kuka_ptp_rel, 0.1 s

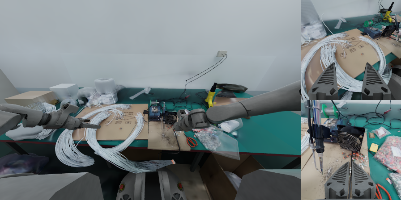R joints 43 -63 -148 -135 119 4 -51, 369 -191 55, 58 6 -81, 9 -100 -1, 9. L joints 96 54 -43 -119 -25 59 -57, 333 419 144, 61 -36 -71, -50 -87 0, 119. Base. Camera -129 24 586, 88 -2 -47, -2 -100 1

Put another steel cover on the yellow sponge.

R: PTP_REL {A1 0.40, A2 1.96, A3 -0.80, A4 -0.02, A5 1.18, A6 1.78, A7 -0.11}
R: GRIP(8.6)
